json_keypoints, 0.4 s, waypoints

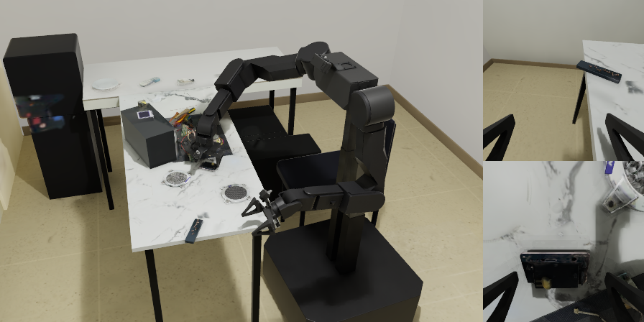R 464 -245 26, 2 1 -100, 76 -65 1, 99. L 449 233 75, 94 0 -35, 1 -100 2, 99. Camera 905 1429 1213, -28 -78 -56, -94 34 0
{"right": {"points": [462.3, -245.8, 145.7, 419.0, -206.5, 25.1, 509.6, -283.8, 26.2]}, "left": {"points": [336.9, 233.4, 116.9, 449.7, 173.8, 76.1, 448.8, 292.6, 73.2]}}

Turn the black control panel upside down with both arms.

{"right": {"points": [460.7, -242.6, 134.1, 414.1, -204.0, 14.5, 506.0, -280.8, 13.8]}, "left": {"points": [336.4, 235.4, 116.1, 449.2, 175.8, 75.4, 448.3, 294.6, 72.5]}}
